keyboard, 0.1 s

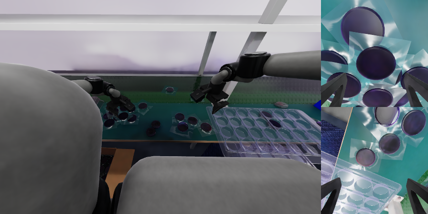R 228 349 356, 0 100 0, -41 0 91, 89. L -236 469 422, 0 100 -1, -51 -1 -86, 77. Base. Camera 527, 0 71 70, 100 0 0

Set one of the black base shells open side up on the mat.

L> a1 f3 w1 x1
